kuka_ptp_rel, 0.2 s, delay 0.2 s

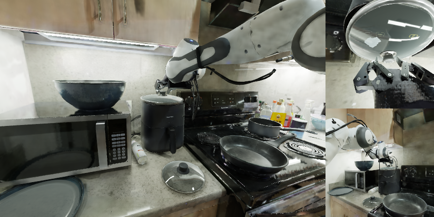R joints 6 39 2 -68 -7 151 10, 896 109 289, 69 5 -72, -5 100 2, 70. Camera 158 442 386, 88 -41 -24, -41 -91 3

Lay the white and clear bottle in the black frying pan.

PTP_REL {A1 0.35, A2 -5.50, A3 -0.11, A4 -6.25, A5 -0.39, A6 0.72, A7 0.85}
GRIP(68.9)
